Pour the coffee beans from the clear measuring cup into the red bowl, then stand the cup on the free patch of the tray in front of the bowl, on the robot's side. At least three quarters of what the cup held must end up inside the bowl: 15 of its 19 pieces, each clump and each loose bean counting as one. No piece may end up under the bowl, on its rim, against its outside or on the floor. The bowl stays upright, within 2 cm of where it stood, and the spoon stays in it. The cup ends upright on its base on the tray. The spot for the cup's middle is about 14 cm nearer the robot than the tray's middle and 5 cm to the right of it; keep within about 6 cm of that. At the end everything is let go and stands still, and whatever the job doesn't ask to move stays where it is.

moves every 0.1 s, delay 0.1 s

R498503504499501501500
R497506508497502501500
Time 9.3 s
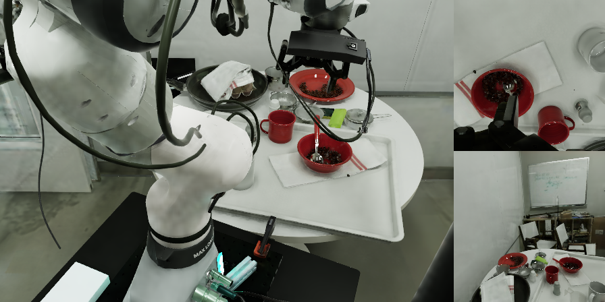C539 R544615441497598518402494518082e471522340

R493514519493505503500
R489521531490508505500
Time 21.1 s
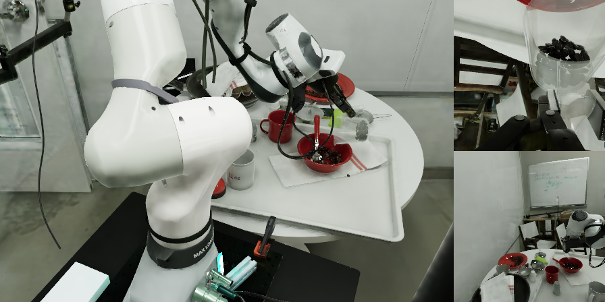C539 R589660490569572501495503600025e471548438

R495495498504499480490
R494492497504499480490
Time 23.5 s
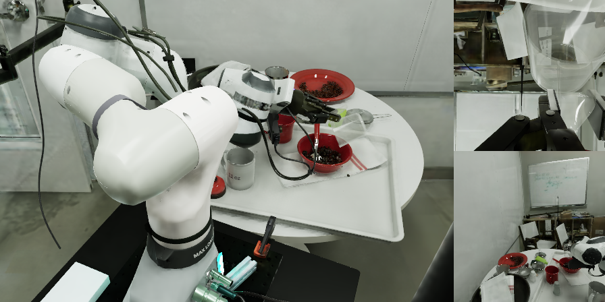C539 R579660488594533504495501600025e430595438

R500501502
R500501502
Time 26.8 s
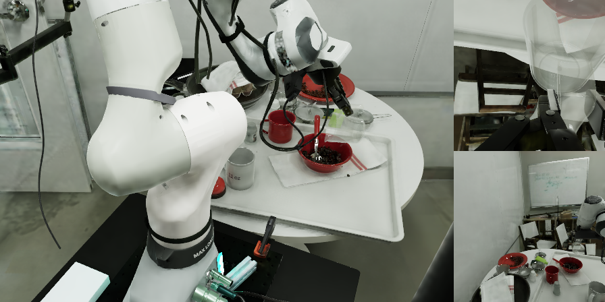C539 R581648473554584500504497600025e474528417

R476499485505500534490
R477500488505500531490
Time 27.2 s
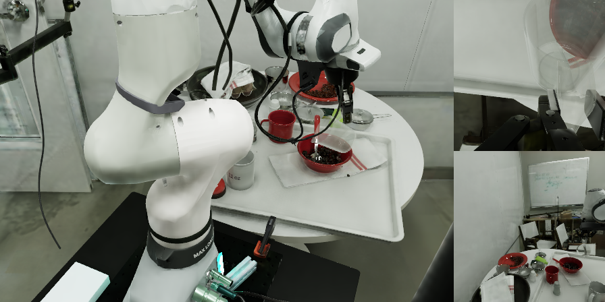C539 R578649466524597504507494600025e490521402

R481513484501501528490
R483518482500501530490
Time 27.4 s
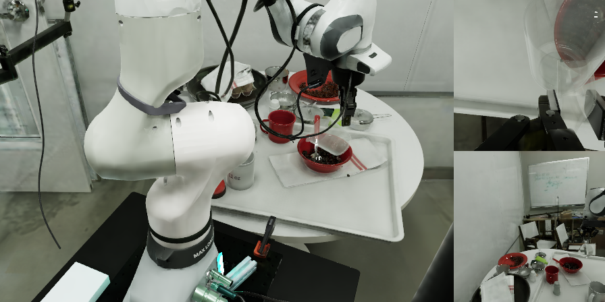C539 R576650463510599506509493599025e493521400

R485522479499501531490
R488529479498501531490
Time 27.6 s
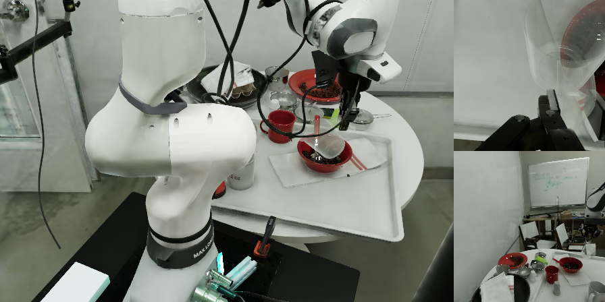C539 R574651460495599509511492599025e495521400

R490534479497501531490
R491540481497501531490
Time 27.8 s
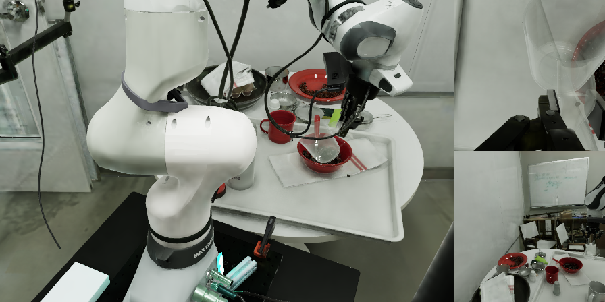C539 R572653456479597511512492599025e498523403

R491544482496501532490
R491548483496501532490
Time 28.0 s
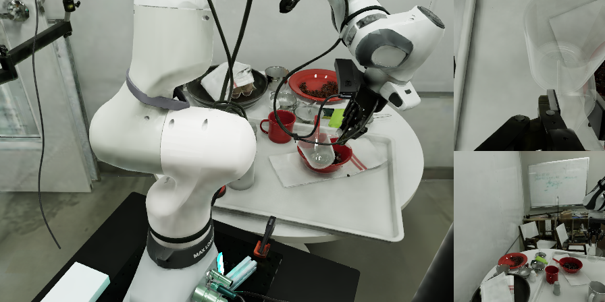C539 R571657452465593512514493599025e504527409

R492551484496501532490
R492555485496501530490
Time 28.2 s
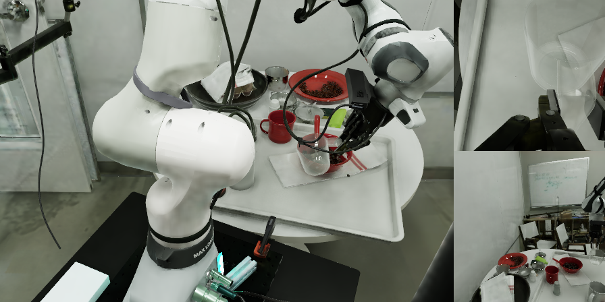C539 R571662449451586513516494599025e511533414

R493557486496501528490
R493557488496500520490
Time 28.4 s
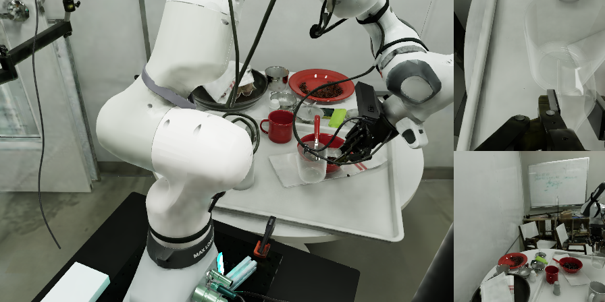C539 R570669446440579514518496598025e519541418

R493555491496500513490
R491545495496499508490
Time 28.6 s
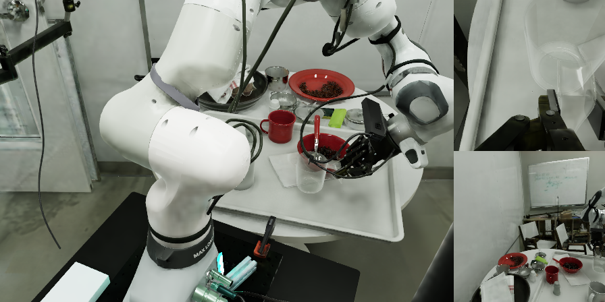C539 R571677444434574515518497598025e525549421

R490535499496499506490
R491524501496499505490
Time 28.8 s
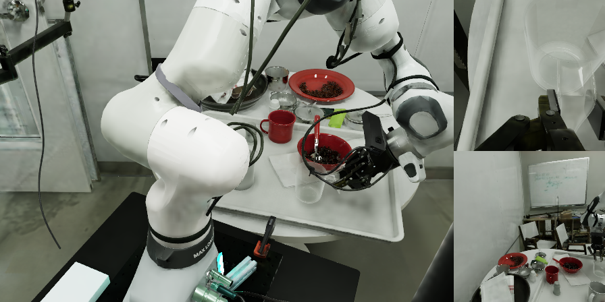C539 R570684443432572514518497598025e529554423

R492518501496500504490
R493514500496501504490
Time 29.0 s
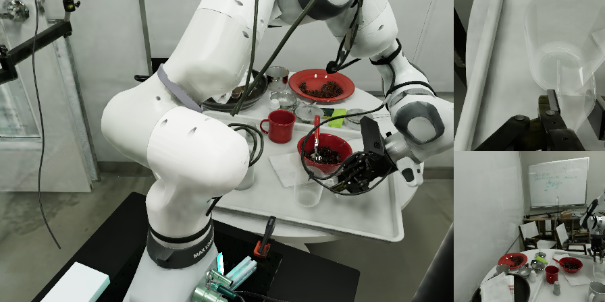C539 R570687443432572513517498599025e530557424

R492511500496501503490
R492509499496501503490
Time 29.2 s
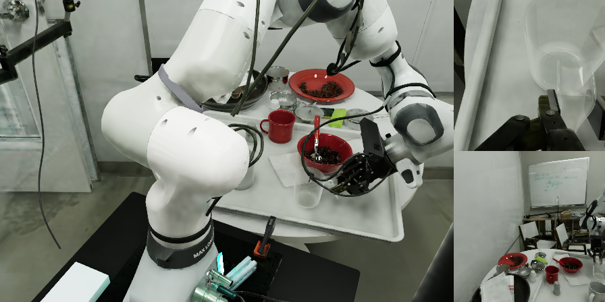C539 R570688443431572513517498599025e530558424

R492508499496501503490
R492508500496501503490
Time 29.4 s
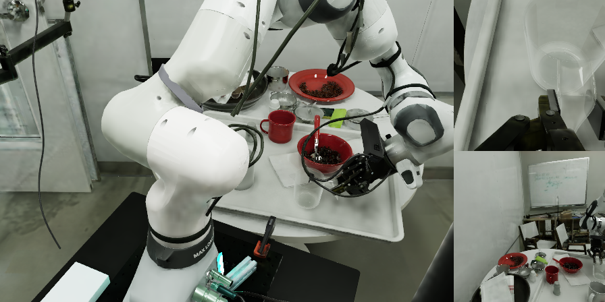C539 R570688443431572513517498599025e530558424

R491508499496501503490
R491508499496501503519
R492507499496501503519
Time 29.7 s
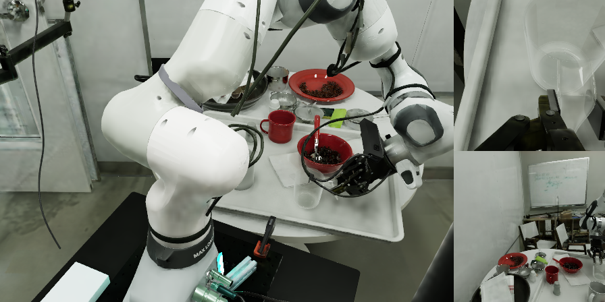C539 R570689443431571513517498599025e530558424

R494504499496501503519
R497501500497501502512
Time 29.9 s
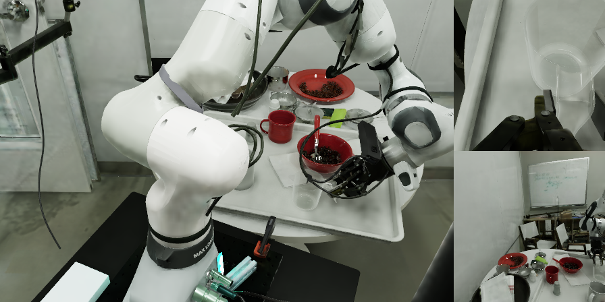C539 R569690443430571512517500599035e531559425

hold
R500497500
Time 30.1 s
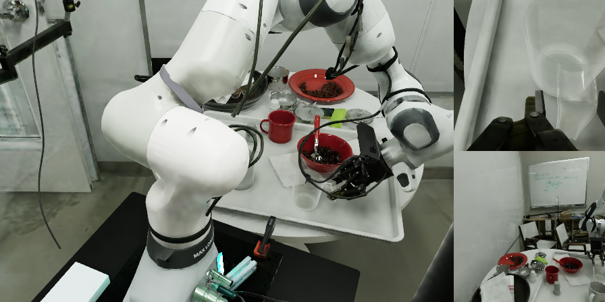C539 R568691443430570512518501598043e531560425

R500496499
R500497498
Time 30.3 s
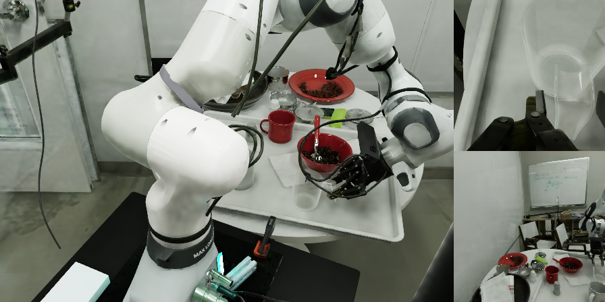C539 R568691443430570512518502598043e531560425

R500498498
R500499497
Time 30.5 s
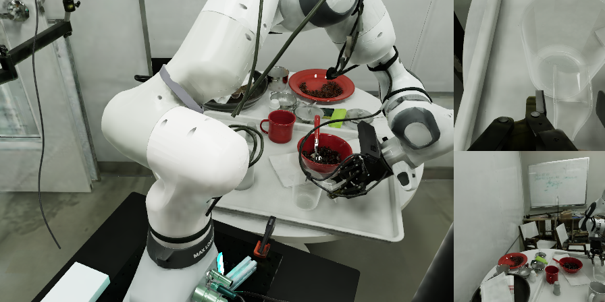C539 R568691443429570512518502598043e531560425

R500499498
R499499498
R503496498500499500539
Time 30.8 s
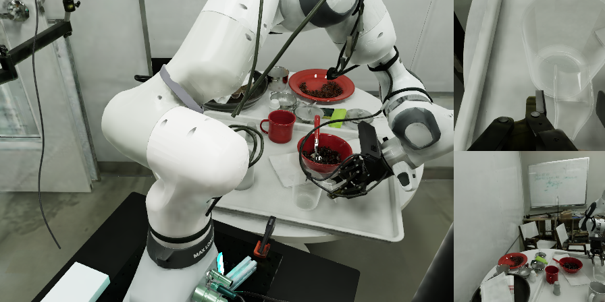C539 R568690443429570512518502598043e531560425

R506493498500499500539
R514483497500499500537
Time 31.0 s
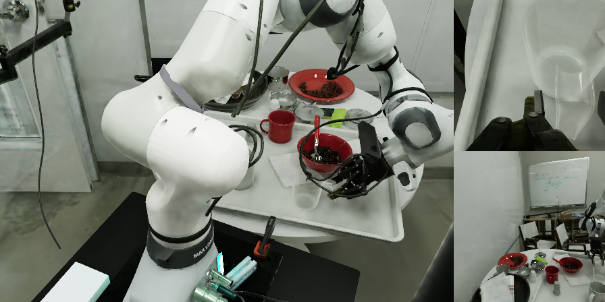C539 R568690443429570511518502598049e531560425

R521473496500500499529
R529460495500500499521
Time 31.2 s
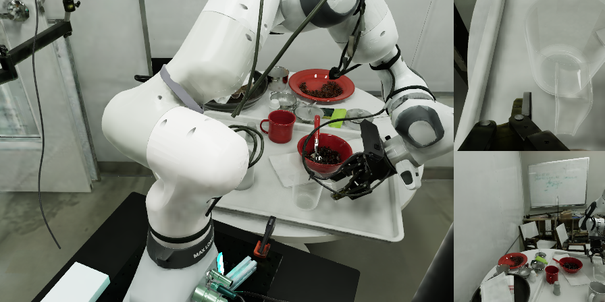C539 R570688443429570511517502598065e532560424

R532448496501501499513
R530446497501501500505
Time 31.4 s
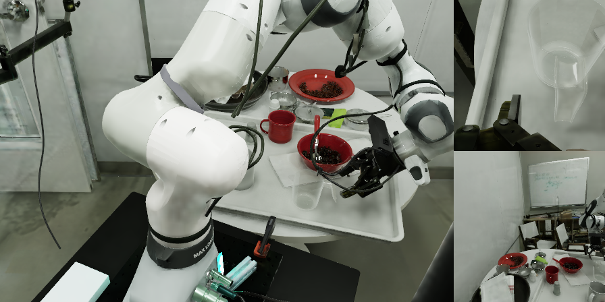C539 R575684441429570510517503599080e532559423

R525448498
R517461499
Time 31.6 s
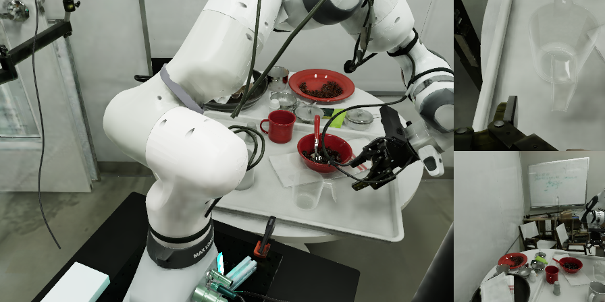C539 R580675441429570511517502598082e533557420

R510473500
R504486502
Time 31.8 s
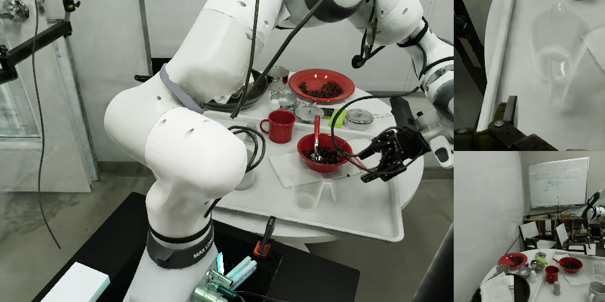C539 R583669440429570512518502598082e534555418

R500494502
R498497502
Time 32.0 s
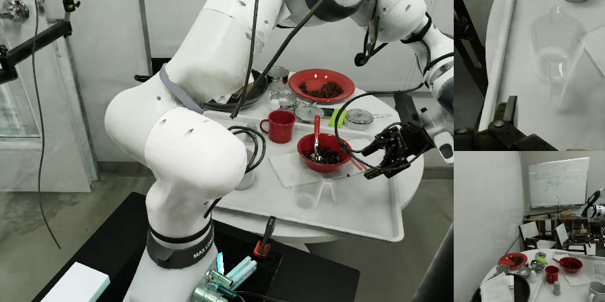C539 R584667440429570512518502598082e534555418

R498498502
R498498502
R498498502
R498498502
R498498502
R498498502
R498498502
R498499501
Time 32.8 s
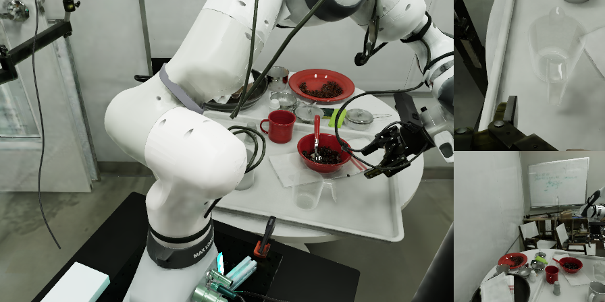C539 R584667440429570511518502598082e534554418

hold
hold
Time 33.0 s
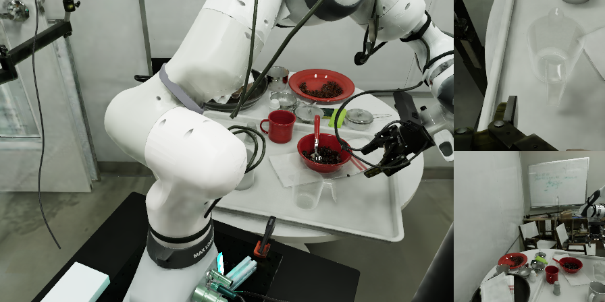C539 R584667441429570511517502598082e533554418

hold
hold
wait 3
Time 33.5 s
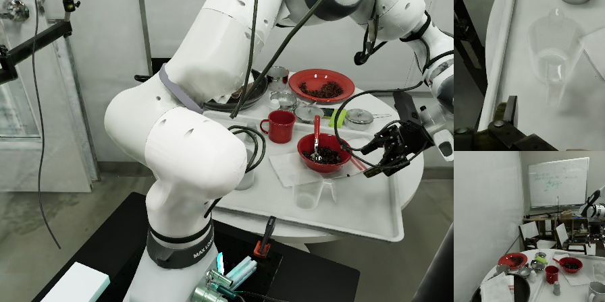C539 R583667441429570511517502598082e533554418

hold
hold
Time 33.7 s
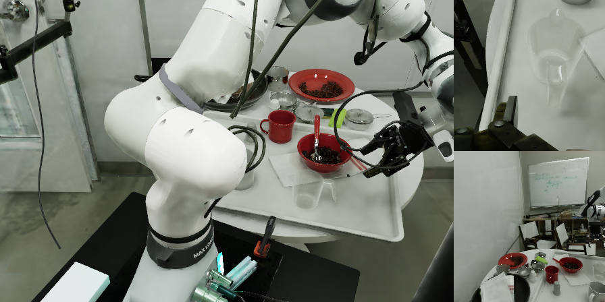C539 R583667440429569511518502598082e533554418

hold
hold
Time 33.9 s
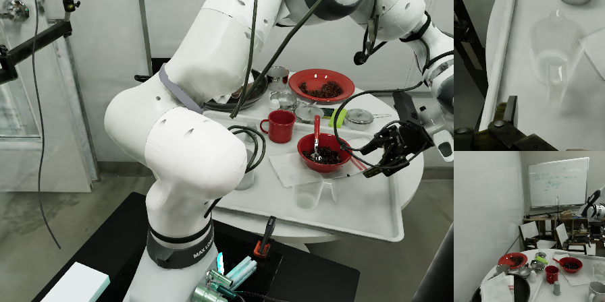C539 R583667440429569511518502598082e533554418

hold
hold
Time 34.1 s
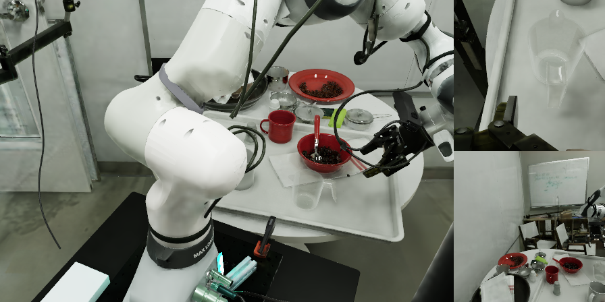C539 R583666440429569511518502598082e533554417

hold
hold
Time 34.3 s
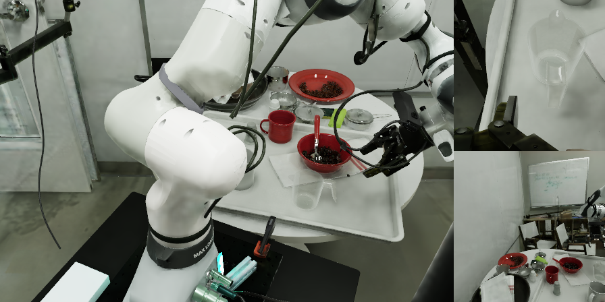C539 R583666440429569511518502598082e533554417

done
